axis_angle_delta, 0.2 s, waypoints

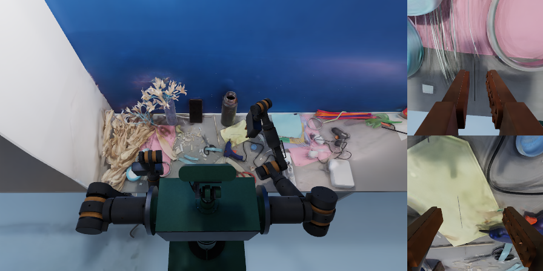R 505 -234 72, 1 20 -98, -100 2 0, 46. L 263 291 46, 8 5 -100, 4 -100 -4, 12. Camera -186 5 1266, 49 1 -87, 0 -100 -1

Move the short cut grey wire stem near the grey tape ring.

right position: 0.0 0.0 0.0; gripper: 4.6
left position: -0.3 0.1 -0.2; rotation: 0.22 -0.68 -0.70 0.1; gripper: 1.2
